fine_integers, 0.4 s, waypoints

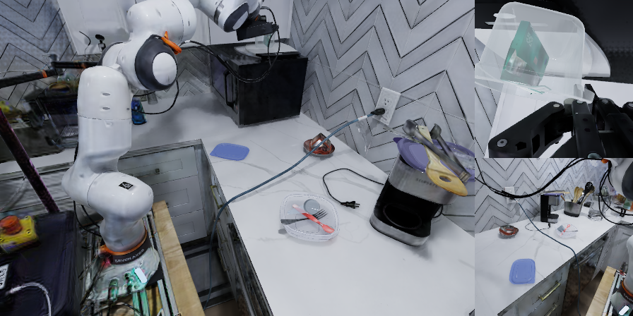R 691 470 455, 52 67 -53, -84 50 -19, 7. Camera 109 -551 589, 35 74 -57, 90 -44 -2
69088,47024,45524,-11615,18215,4021,697

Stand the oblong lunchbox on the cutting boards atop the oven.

71513,51386,43591,-11371,18138,4038,6
